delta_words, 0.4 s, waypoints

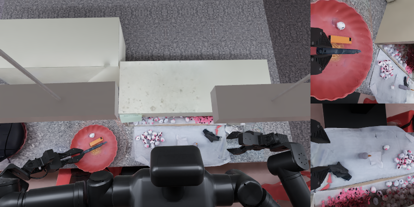R 365 1124 145, -42 91 2, 5 0 100, 49. L -383 1212 107, 68 64 35, 45 0 -89, 14. Camera 1283, 0 95 30, 100 0 0

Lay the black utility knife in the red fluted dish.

R open 1 L left 1 down 32 tipaway 0 open 13
